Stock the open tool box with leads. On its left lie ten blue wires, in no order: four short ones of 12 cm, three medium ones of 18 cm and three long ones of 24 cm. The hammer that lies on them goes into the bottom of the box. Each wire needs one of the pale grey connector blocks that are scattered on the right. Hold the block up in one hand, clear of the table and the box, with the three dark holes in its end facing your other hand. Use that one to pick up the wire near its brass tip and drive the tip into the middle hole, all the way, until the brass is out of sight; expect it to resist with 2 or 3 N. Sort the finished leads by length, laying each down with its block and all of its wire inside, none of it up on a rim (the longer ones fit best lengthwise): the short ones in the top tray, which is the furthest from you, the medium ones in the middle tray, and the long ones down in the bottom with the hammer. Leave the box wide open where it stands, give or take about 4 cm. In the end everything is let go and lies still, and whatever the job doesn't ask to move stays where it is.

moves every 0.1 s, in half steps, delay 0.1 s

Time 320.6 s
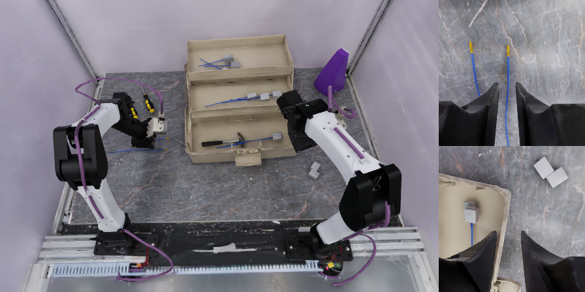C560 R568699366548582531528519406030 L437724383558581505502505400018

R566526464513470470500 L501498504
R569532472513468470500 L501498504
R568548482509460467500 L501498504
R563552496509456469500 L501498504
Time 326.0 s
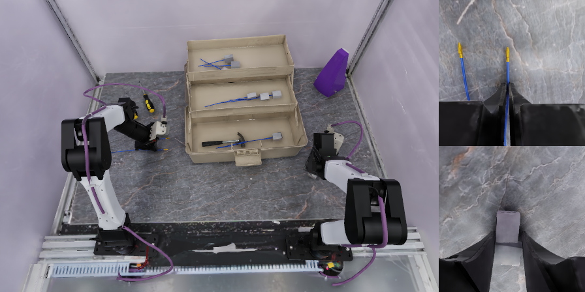C560 R587734363529580553589498454032 L438734384558581500502499400001

R503498509504502501469 L496512499
R503498507 L498514500
L496512499
L498512500
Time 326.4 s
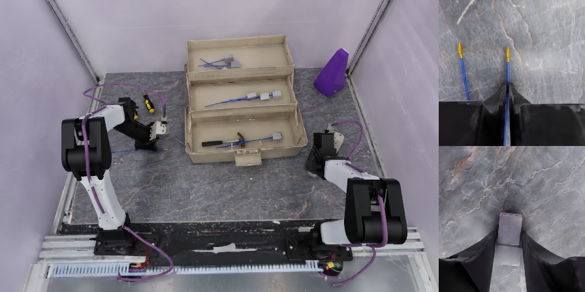C560 R587734364529579554589499454032 L438734384558581500502498400001

R500488502504500499490 L496500499502500502500
R500476500506500499490 L498488500504500501500
R500450500514500500490 L496460499510500502500
R502426498520502499490 L498432500514500502500
R501430496518502499490 L498426500516500502500
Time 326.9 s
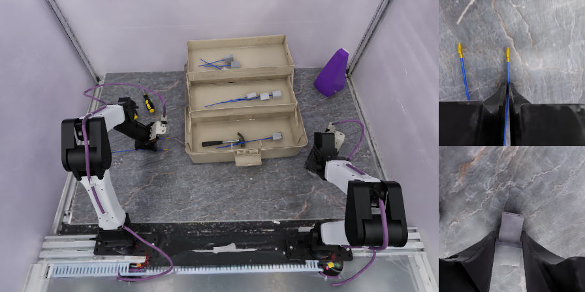C560 R587730365529577557589501454032 L438734384558581500502499400001

R500450490510500500490 L498422498516500502500
R500480486 L499442494510500502500
R500498484 L500462490
R500498486 L500474488
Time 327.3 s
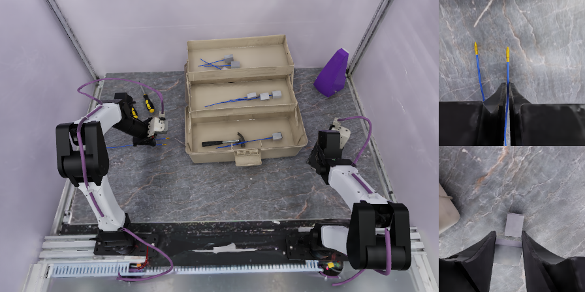C560 R587722365529571564589504454032 L437727385558581506502506400001

R500496490 L498474490
R499496492 L497474491
R499494492 L499474492
R499494494 L499476492
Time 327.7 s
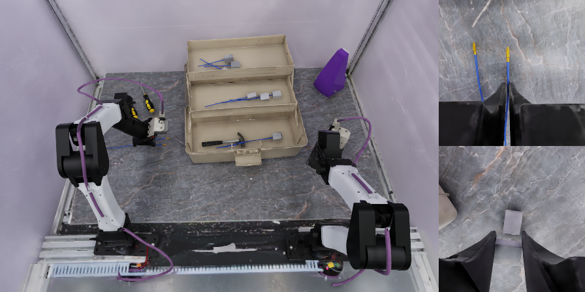C560 R587723364529572562589504454032 L437726385558581505502505400001

R501494496 L499480496
L498490498
hold
L498506500
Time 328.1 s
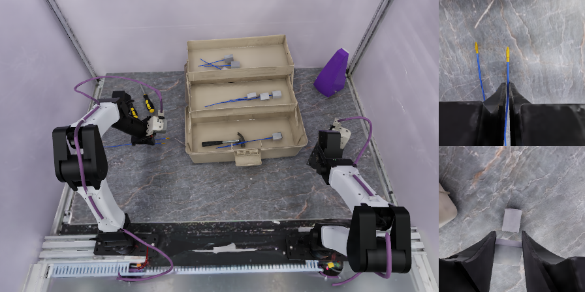C560 R587722364529573562589503454032 L437723384558581507502507400001

L498506500
L498504500
L500504500
L500504500
L500504502
L498504502
L498504502
L500504502
R513504506496500501490 L500504500
R525508510490500500490 L500504500
R539534512484500502490
R541564510478496501490
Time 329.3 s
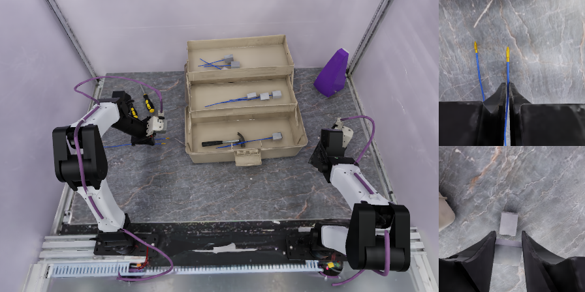C560 R589722365531573561587503451032 L437723384558581507502506400001

R526566502480492501490
R509560497488490502490
R497548495496488501490
R493542493496490501490
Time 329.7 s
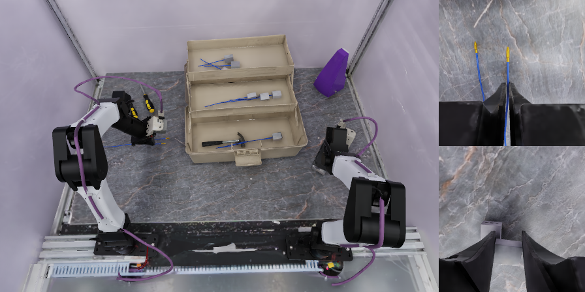C560 R594729365531579553587499450032 L437723384558581506502506400001

R493546483494492501490
R492546474490492502514
R491546468488492502514
R491546466485492504514
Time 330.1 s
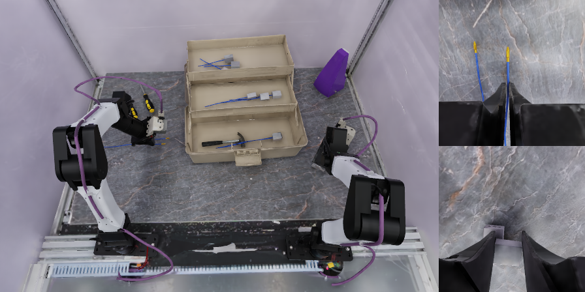C560 R595729368532576557587501451037 L437723384558581506502506400001

R491542466483492503500
R489542466483492503500
R489542466483492503500
R489542466483494503500
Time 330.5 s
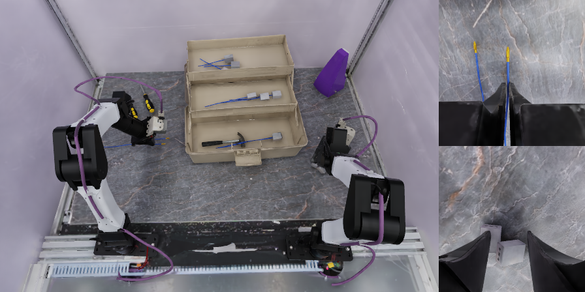C560 R595730369531575558587501451045 L437723384558581506502506400001

R492540462483496503500
R492540460481496503500
R492510471483498505500
R495480481485500506500
